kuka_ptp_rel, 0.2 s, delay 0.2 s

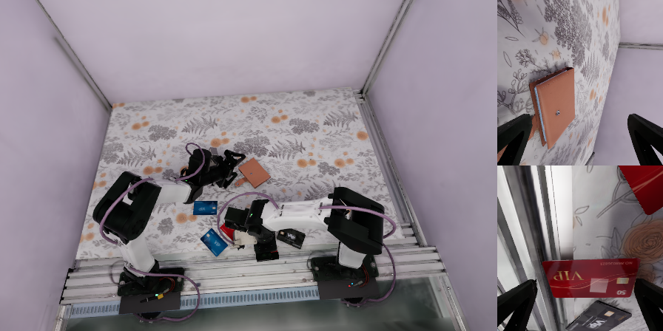R joints 70 99 57 -55 1 -23, 94 -65 22, -3 -11 -99, 100 4 -3, 92. L joints -31 107 44 32 23 -78, 363 12 69, 49 -74 -46, 27 -37 89, 93. Camera -119 -12 912, 50 -1 -87, -7 -100 -2

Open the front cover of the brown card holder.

R: PTP_REL {A1 -0.21, A2 0.05, A3 0.12, A4 -0.05, A5 -0.26, A6 -0.22}
R: GRIP(93.1)
L: PTP_REL {A1 -0.05, A2 0.42, A3 0.14, A4 0.23, A5 -0.15, A6 0.10}
L: GRIP(93.1)
